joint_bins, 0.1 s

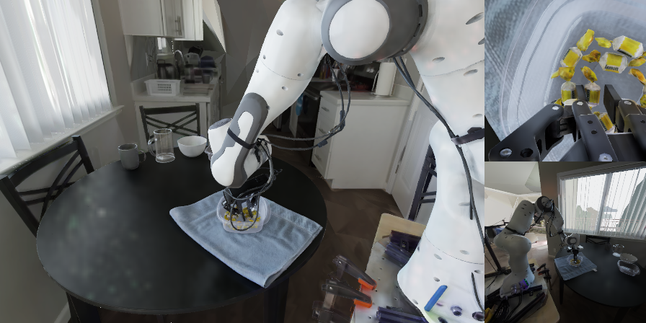R joints 33 38 -30 -123 12 146 31, 519 -33 27, -15 -22 -96, 55 79 -27, 21. Camera 139 569 548, 51 -76 -41, -83 -56 2

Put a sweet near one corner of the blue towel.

128 128 128 128 128 128 128 56
